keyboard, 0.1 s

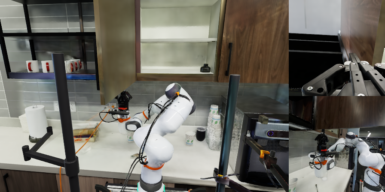R -148 243 1158, 0 -100 0, 98 1 -18, 1. Camera 827, 0 26 97, 100 0 0

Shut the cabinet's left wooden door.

> d5 r4 s2 i1 q1 j5 x1
